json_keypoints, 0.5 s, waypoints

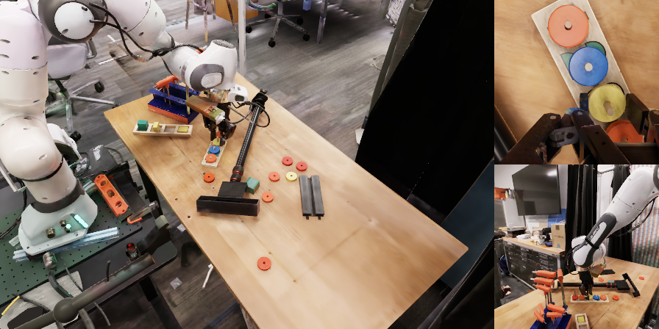R 512 -15 29, -19 -7 -98, -27 96 -2, 35. Camera 82 -814 862, 39 56 -73, 82 -57 0
{"arm": {"points": [534.7, -6.4, 146.3, 520.0, -41.6, 29.2, 504.8, 11.6, 28.2]}}

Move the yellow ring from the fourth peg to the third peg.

{"arm": {"points": [534.8, -7.4, 147.0, 514.2, -27.0, 29.8, 507.0, -3.2, 29.7]}}
